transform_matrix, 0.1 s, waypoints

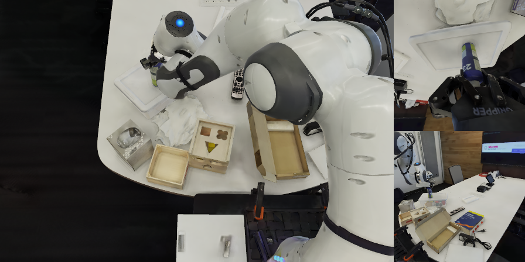R 652 423 231, 39 29 -87, -57 82 1, 49. Camera -10 293 1008, 45 -2 -89, -1 -100 1
matrix: -0.719 -0.573 0.394 0.652 -0.497 0.820 0.285 0.423 -0.486 0.009 -0.874 0.231; gripper: 0.049

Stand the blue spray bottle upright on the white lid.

matrix: -0.710 -0.576 0.405 0.656 -0.501 0.817 0.285 0.428 -0.495 0.000 -0.869 0.231; gripper: 0.008
